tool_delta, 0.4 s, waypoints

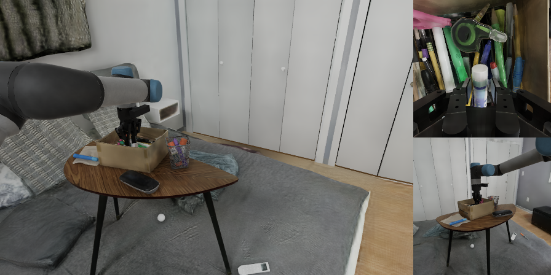R -317 478 1042, 0 100 0, -45 0 -89, 29. Camera 566, 0 40 91, 100 1 0

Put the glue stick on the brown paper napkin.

R501499500500500500471
